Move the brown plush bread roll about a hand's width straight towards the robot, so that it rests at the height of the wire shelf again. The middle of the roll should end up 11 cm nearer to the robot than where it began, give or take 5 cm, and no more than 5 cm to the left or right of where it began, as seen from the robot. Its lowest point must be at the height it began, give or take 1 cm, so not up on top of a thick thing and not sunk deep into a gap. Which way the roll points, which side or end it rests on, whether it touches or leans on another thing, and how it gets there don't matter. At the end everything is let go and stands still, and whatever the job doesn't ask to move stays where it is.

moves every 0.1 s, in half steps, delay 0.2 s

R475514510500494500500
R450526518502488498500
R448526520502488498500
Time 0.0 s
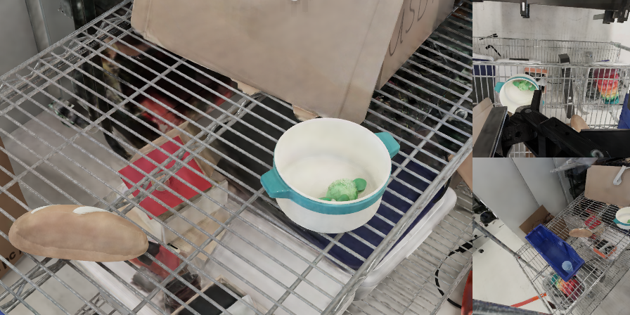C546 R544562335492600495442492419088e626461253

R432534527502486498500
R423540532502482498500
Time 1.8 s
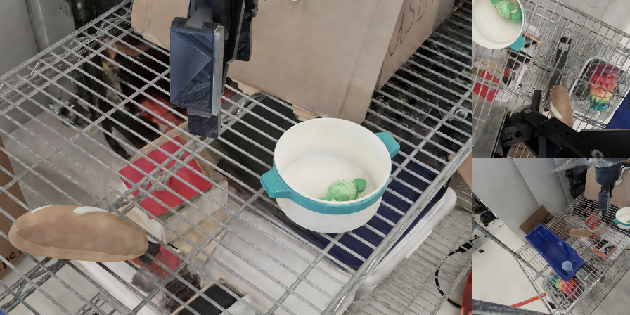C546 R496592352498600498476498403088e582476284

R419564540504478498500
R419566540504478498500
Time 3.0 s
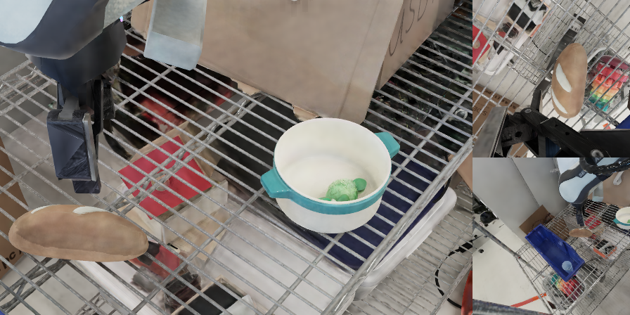C546 R470617362498600500497500400088e561505296

R483522511500496496500
R485518509
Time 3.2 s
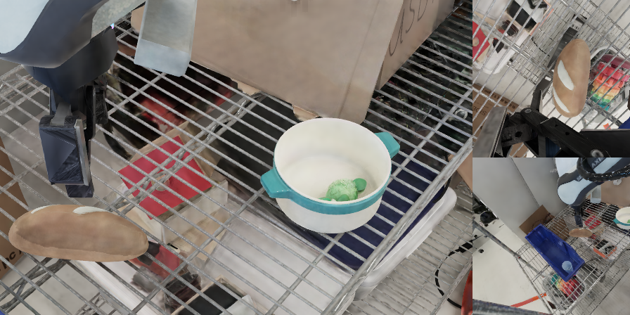C546 R468619363498600500498500400088e559508297

R485516509
R487516507
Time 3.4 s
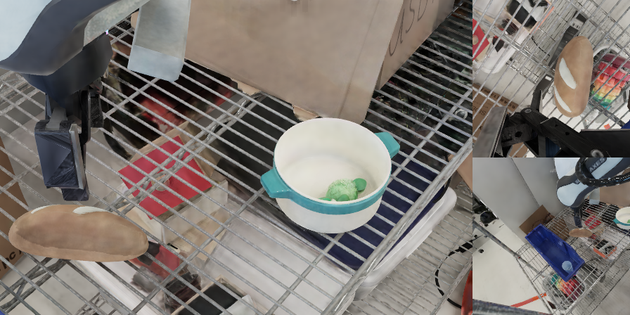C546 R467621363499600500498500400088e558511298

R487514507
R492510505
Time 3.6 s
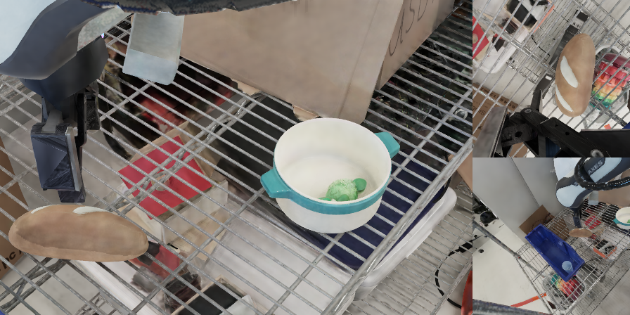C546 R466622364499600500498500400088e558512298

R496506504
hold
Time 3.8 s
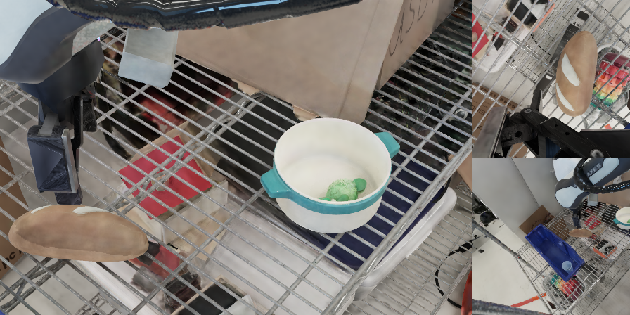C546 R465623364499600500498500400088e557514298

hold
hold
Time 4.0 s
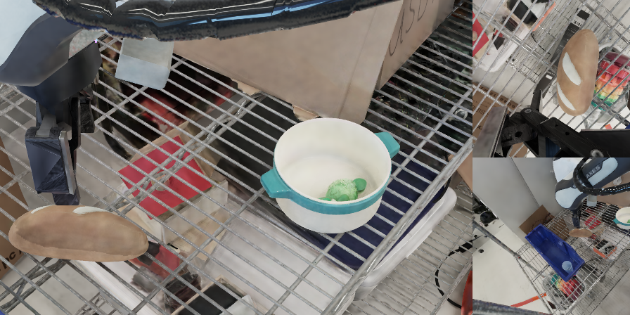C546 R465623364499600500498500400088e557515298

hold
hold
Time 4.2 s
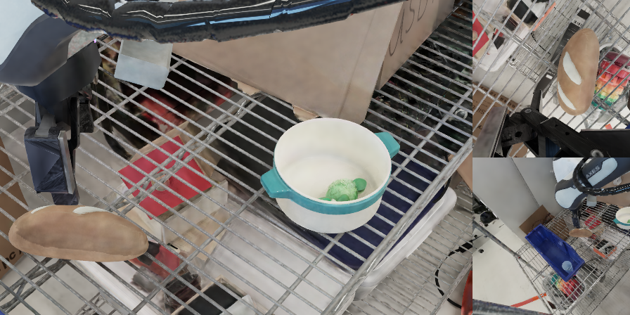C546 R465623364499600500498500400088e557515298

hold
hold
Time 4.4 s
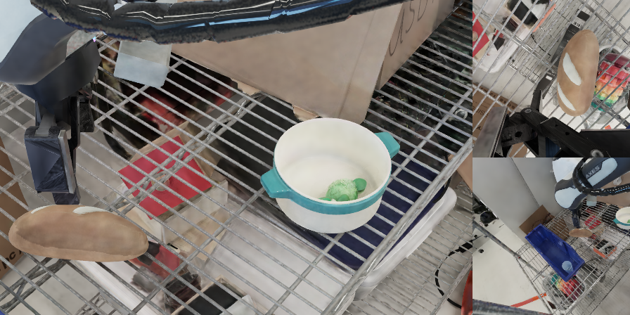C546 R465623364500600500499500400088e557515298

hold
hold
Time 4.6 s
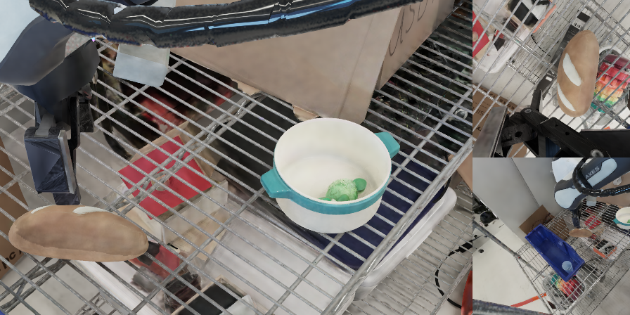C546 R465623364500600500499500400088e557516298

hold
hold
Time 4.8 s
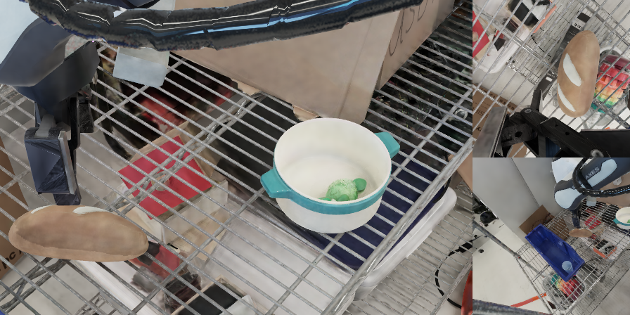C546 R465623364500600501499501400088e557516298

R495528492500506500500
R487556485500514500500
R485560485500514500500
R483572489502516502500
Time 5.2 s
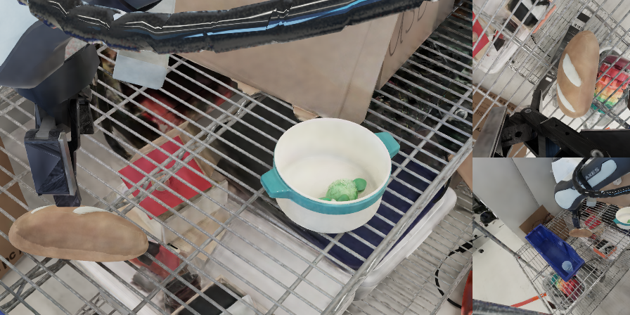C546 R465625363501600500498500400088e556517298

R482572497504516504500
R484568503504516504500
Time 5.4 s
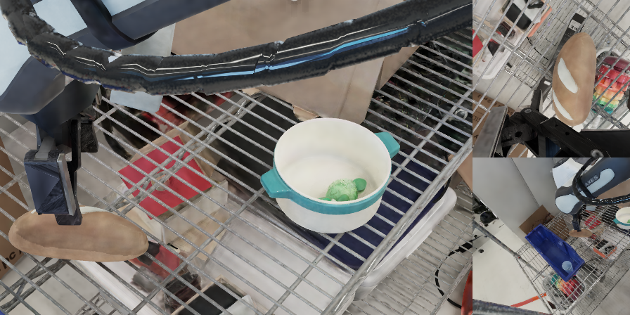C546 R465631361502600499495499400088e555520298

R486560505504514504500
R485542507504510504500
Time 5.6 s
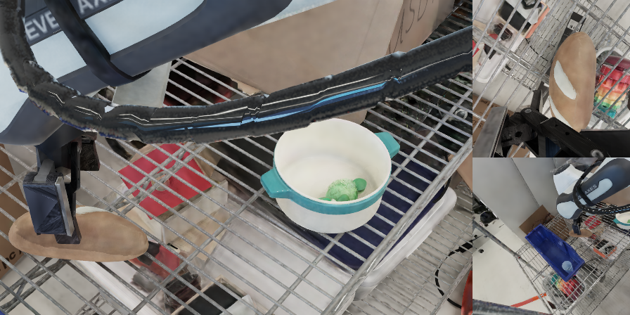C546 R465636361502600499492499400088e554523299

R483534509504508506500
R483526509504506506500
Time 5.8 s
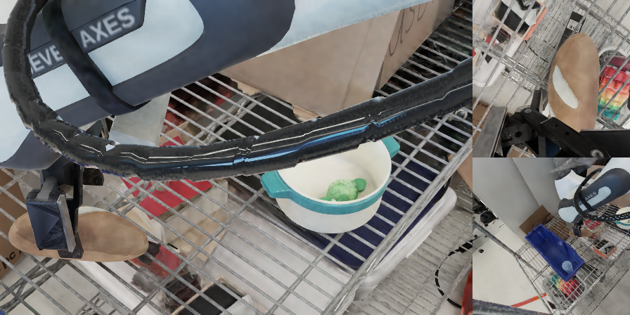C546 R465640361503600499490499401088e554526299

R485524507504506504500
R487522507504506504500
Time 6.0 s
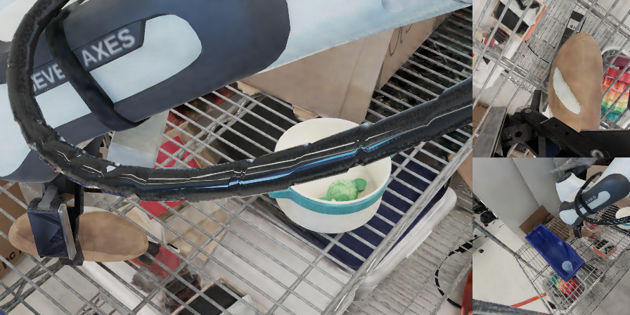C546 R464642361502600499489499401088e553528299

R487522507504504504500
R490522505504504504500
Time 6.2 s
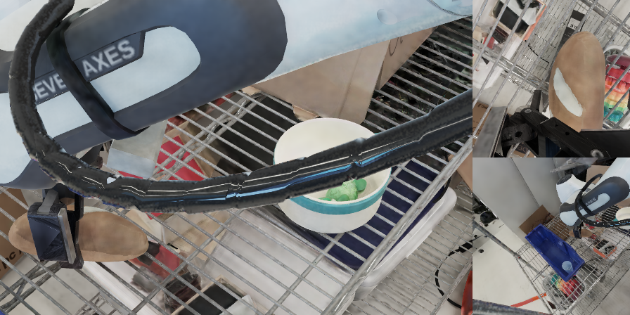C546 R464644361502600499489499401088e553529299

R490522505504504504500
R490518505504504504500
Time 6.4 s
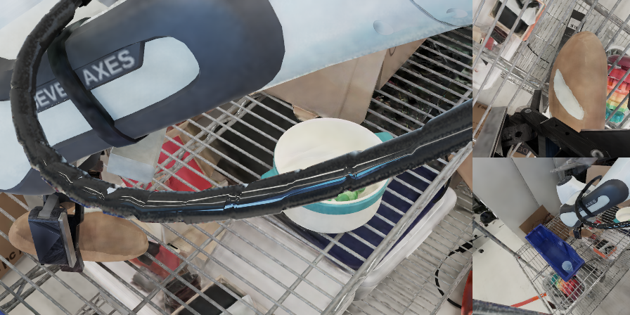C546 R464645361502600499489499401088e553530299

R489512507504504504460
R487506507504504504460
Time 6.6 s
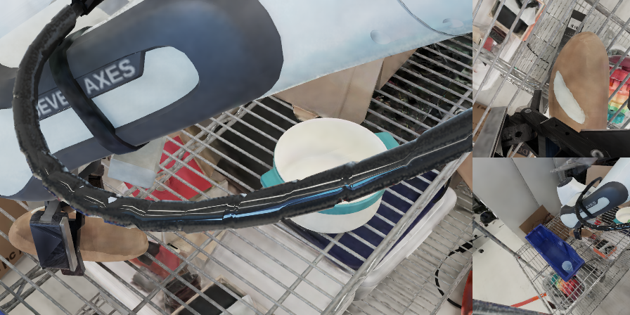C546 R464647361502600499489499401088e553531299

R489504507504504504460
R490502505504504504460
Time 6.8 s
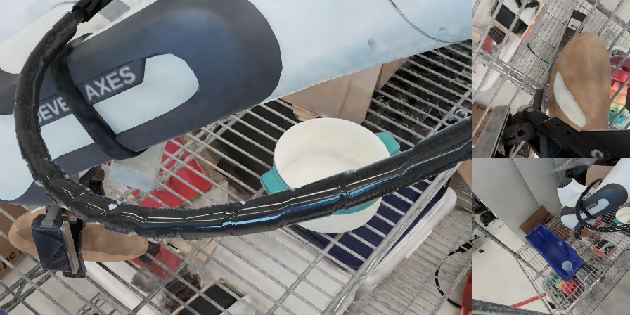C546 R464647361502600499489499401075e553532300

R492502505504504504460
R494502504502504504460
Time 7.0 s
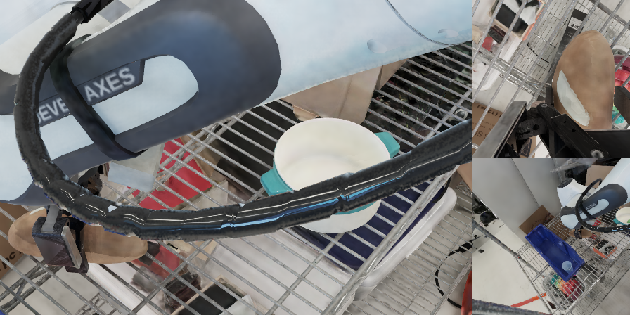C546 R463647361502600499488500401056e553532300

R496504502502502502460
R498504500500502502460
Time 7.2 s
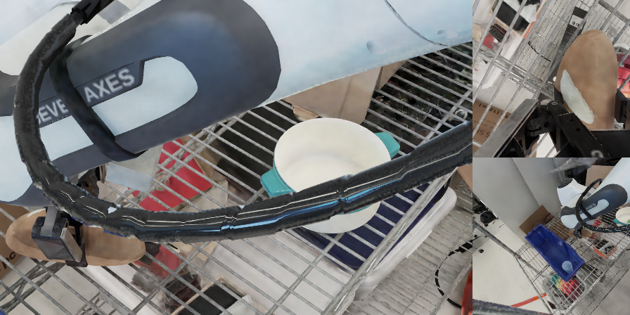C546 R463647362501600501488501401050e553532299

R500502498500502502460
hold
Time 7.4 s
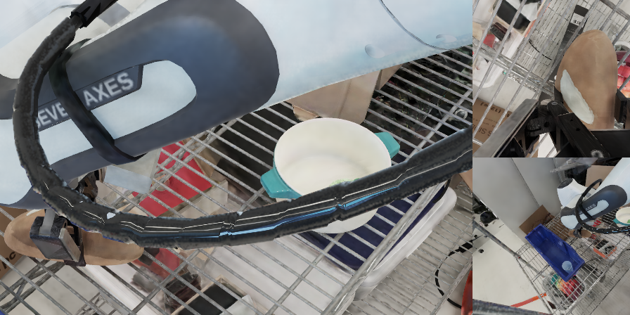C546 R462647362501600501487501401050e552532299

hold
R504500496
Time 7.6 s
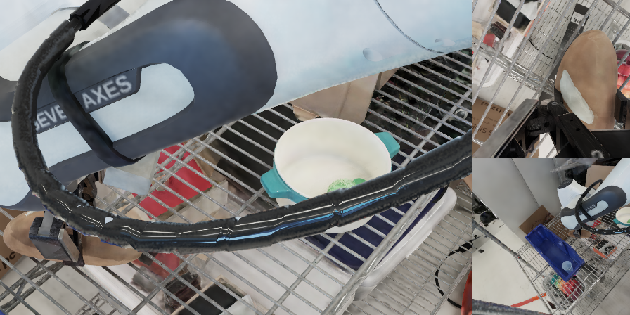C546 R462647362500600501487501401050e552533299

R504500496
R504500496
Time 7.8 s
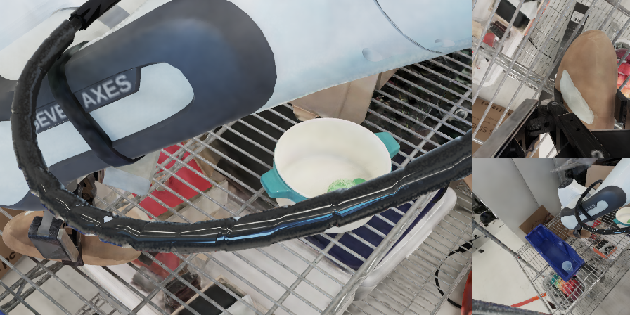C546 R462648362500600501486501401050e552533299

R504500496
R504500496
R504498496
R504498496
R504498496
R504498496
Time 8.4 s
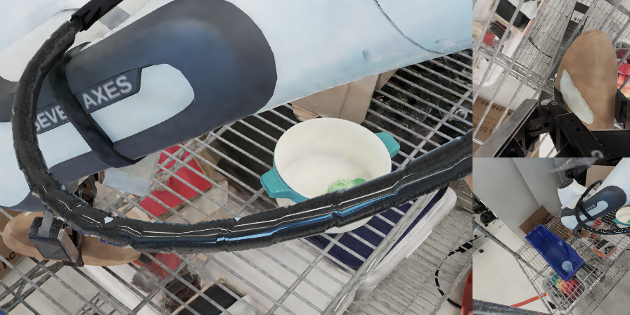C546 R462648362499600501486501401050e552532299

R504500496
hold
